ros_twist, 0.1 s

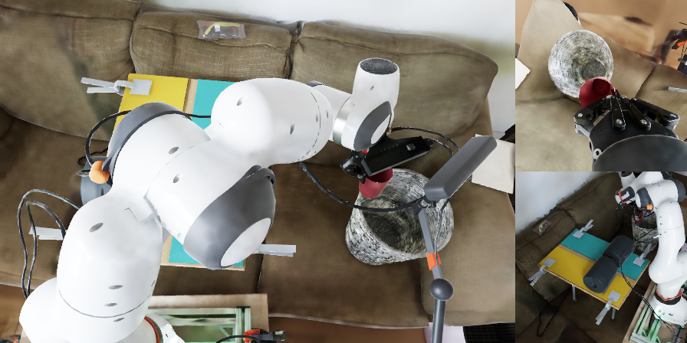R 386 -533 586, -24 -20 -95, -36 93 -10, 4. Camera 3 -204 1413, 43 -6 -90, -1 -100 6

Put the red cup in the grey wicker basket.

twist: {linear: {x: -0.036, y: -0.101, z: -0.093}, angular: {x: 0.02, y: 0.02, z: 0.04}}
gripper: {position: 0.000}
